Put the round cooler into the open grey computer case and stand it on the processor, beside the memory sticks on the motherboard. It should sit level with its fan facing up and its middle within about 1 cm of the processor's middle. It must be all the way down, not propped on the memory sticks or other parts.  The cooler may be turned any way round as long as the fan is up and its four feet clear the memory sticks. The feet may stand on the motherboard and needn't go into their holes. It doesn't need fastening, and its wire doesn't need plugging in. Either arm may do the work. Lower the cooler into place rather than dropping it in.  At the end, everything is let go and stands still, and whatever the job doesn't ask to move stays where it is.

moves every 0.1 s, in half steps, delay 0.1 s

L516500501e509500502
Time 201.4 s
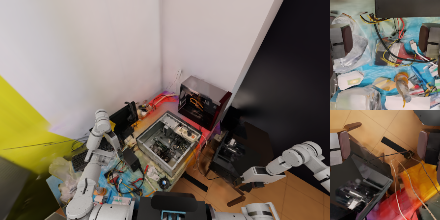C548 R632752308500600501400500507101e674638237 L406775372498599490569494428102e381732348

L554506501500502500500e532500510
L606508500503504500500e562500519
L653506494504504498500e592496525
L693502477506508500500e617488524
L713498455508510500500e635480519
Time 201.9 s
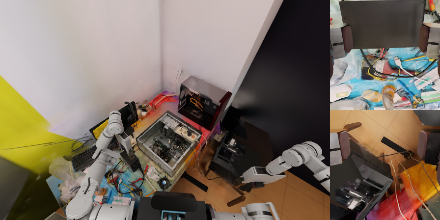C548 R632752308500600501400500507101e674638237 L433776371498600493568496427102e395730351

L719492430510510498500e645476508
L712490409508510497500e646470498
L691488393511512497500e640466487
L661490387511510497500e626466478
L629492396508508497500e605470475
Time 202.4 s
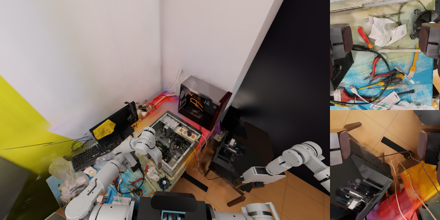C548 R632752308500600501400500507101e674638237 L487773350501600503563502423102e430723352

L590494417507506498500e578474477
L550496448504506498500e547484484
L516500482e517496494
hold
hold
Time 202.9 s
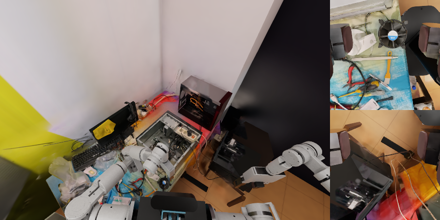C548 R632752308500600501400500507101e674638237 L504772335503600507560504420102e446719348

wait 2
L500510503e501512499
L503536503497508500500e502542491
L503568500493516502500e502580480
L500596492490520502500e504610466
L499610480490522502500e504626452
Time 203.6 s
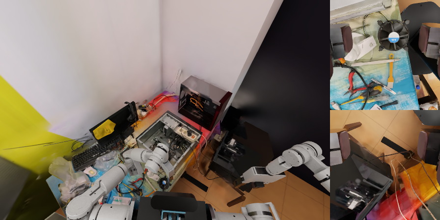C548 R632752308500600501400500507101e674638237 L504782336503600504553502415102e446729345

L494612468490522502500e502624442
L491600462489520500500e500610438
L491578462490516502500e501584446
L493550472493510502500e501552463
L497520486e499522483
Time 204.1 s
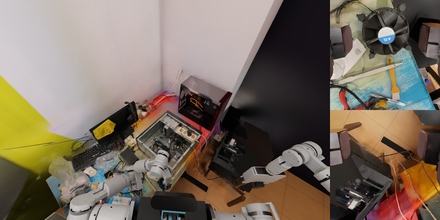C548 R632752308500600501400500507101e674638237 L503806329502600496537495407102e446755332

L498504496
hold
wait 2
L497510500
L493516502501498499500
L490518502e465500520
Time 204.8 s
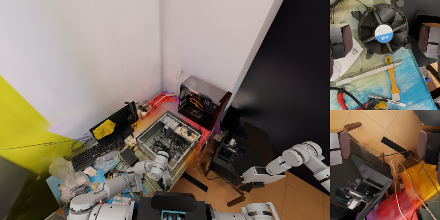C548 R632752308500600501400500507101e674638237 L502808328502600495536495407102e446758331

L492518500e466494523
L493514505
L499514501
L500512500
L500512500
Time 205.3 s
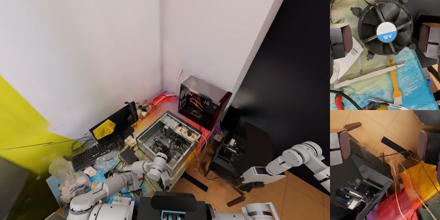C548 R632752308500600501400500507101e674638237 L501812328502600496536495407102e440758333

L500512500e486496509
L499510501e485496511
L497508503
L499508499
L499506499
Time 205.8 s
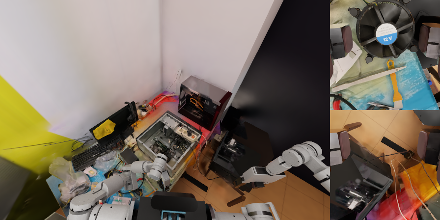C548 R632752308500600501400500507101e674638237 L501814328502600496536495407102e438759334

L499506501
L499506501
L500506500
L500506500
L500504500
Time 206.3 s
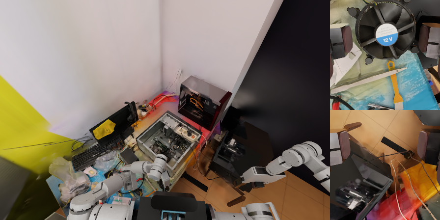C548 R632752308500600501400500507101e674638237 L501816328502600496536495407102e437759334

L500504500
L500506500
L499506499
L499504499
L500504500
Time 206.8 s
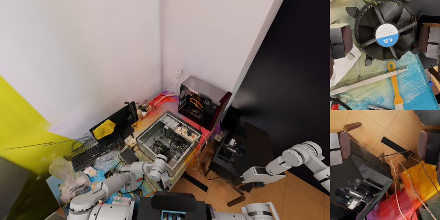C548 R632752308500600501400500507101e674638237 L501817328502600496536495407102e437760334

L499506501
L499506501
hold
Le505506494
Le507506493
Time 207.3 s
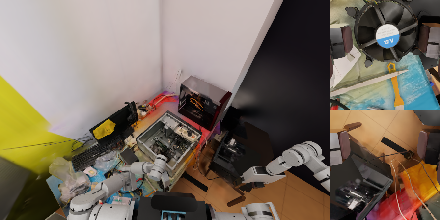C548 R632752308500600501400500507101e674638237 L501818328503600496536495407102e436760333

L503500497
hold
hold
L500500500500500500481
L500500500500500500481
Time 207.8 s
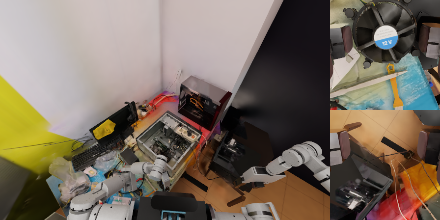C548 R632752308500600501400500507101e674638237 L501818328503600496536495407098e436761333

hold
L500500500500500500511
hold
hold
L500500500500500500505
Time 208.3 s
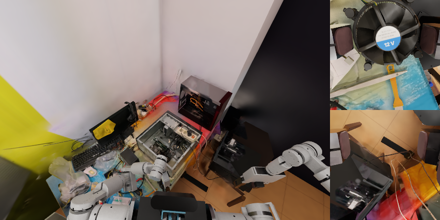C548 R632752308500600501400500507101e674638237 L501818328503600496536495407084e437760333

L500500500500500500505
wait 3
L496488507499498501500e500492506
L484460523499492501500e500470524
L469422542499488501500e496442543
L460388555499486504500e497416557
L458360554500484503500e500394559
L457346547501488499500e496386554
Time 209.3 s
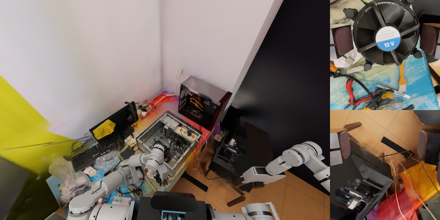C548 R632752308500600501400500507101e674638237 L494800336500600493545494411084e436748341

L459346536503492497500e493386546
L464362524504494496500e496396534
L472388515506498497500e498416523
L483432509e500446511
L496474504e499480504
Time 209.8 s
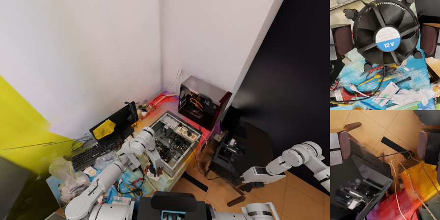C548 R632752308500600501400500507101e674638237 L484767342502600496549495413084e435724351

L499494501
hold
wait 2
L507500510499496499500e496500502
L524502536497492494500e487496505
L538506576498486490500e479490508
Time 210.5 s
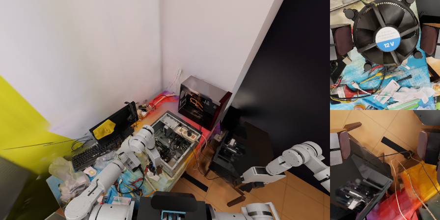C548 R632752308500600501400500507101e674638237 L485765344503600495550495414084e435721351

L540510622501480490500e474486511
L525514659505476491500e471480511
L500518680511478494500e469480510
L473520679515482498500e472482510
L459516645514486502500e478486507
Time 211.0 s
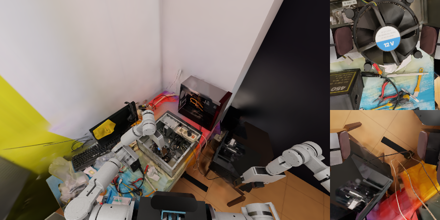C548 R632752308500600501400500507101e674638237 L491768382512599502563494423084e428717354

L466512593509490502500e486490503
L484504535e496496502
L497500506
hold
hold
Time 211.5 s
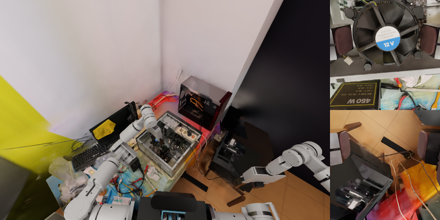C548 R632752308500600501400500507101e674638237 L486771398510599508568499427084e425716354

hold
L496544507496498502500e499518499
L487648518485494508500e495556493
L465730517478492512500e492582488
L459698506481494512500e491572486
L476592497492496506500e498532493
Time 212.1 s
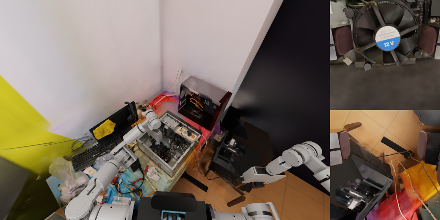C548 R632752308500600501400500507101e674638237 L482801402505600498571495430084e424725353

L493518496
hold
hold
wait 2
L497504500499502501500
L497508500
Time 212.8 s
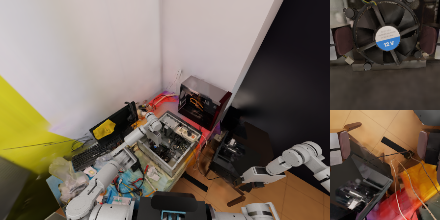C548 R632752308500600501400500507101e674638237 L480808401503600496571495430084e424730352

L497510500500504500500
L499510499
L499506499
L499504499
L500506500
